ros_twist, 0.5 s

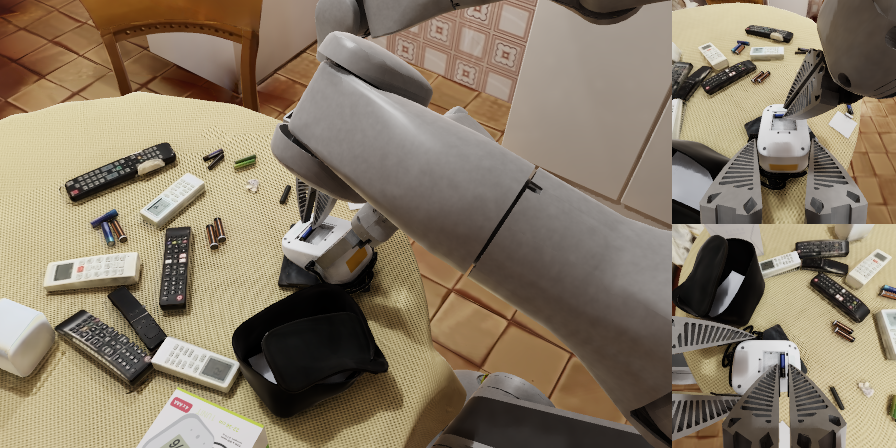R 596 -12 68, -6 33 -94, 100 8 -4, 14. L 527 -7 63, 50 5 -86, 10 -99 0, 93. Camera 90 507 865, 44 -50 -75, -75 -66 0

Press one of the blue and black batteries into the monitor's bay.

right_twist: {linear: {x: 0.004, y: -0.011, z: 0.011}, angular: {x: 0.01, y: 0.00, z: 0.00}}
right_gripper: {position: 0.015}
left_twist: {linear: {x: 0.000, y: 0.000, z: 0.000}, angular: {x: 0.00, y: 0.00, z: 0.00}}
left_gripper: {position: 0.053}
